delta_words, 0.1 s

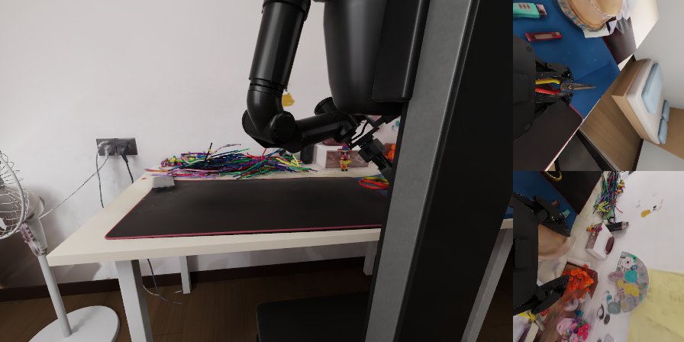R 710 53 883, -38 59 71, 86 -4 50, 92. L 448 239 645, 58 71 -40, -59 3 -80, 25. Camera 291, 0 29 96, 100 0 0

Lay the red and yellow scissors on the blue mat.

L right 66 near 13 cw 6 tipright 1 close 25
